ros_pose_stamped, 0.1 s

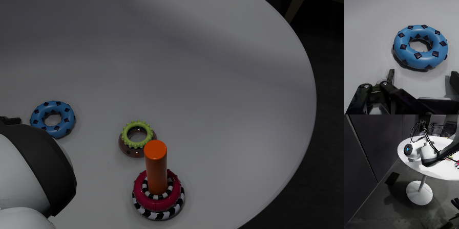R 697 72 8, 29 -76 -58, -94 -35 0, 88. Camera 11 -14 950, 55 -19 -81, -33 -94 0
pose: {position: {x: 0.6967, y: 0.0722, z: 0.0085}, orientation: {x: 0.731, y: -0.505, z: 0.377, w: 0.261}}
gripper: {position: 0.0879}

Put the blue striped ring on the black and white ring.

pose: {position: {x: 0.6960, y: 0.0720, z: 0.0104}, orientation: {x: 0.730, y: -0.505, z: 0.377, w: 0.264}}
gripper: {position: 0.0880}
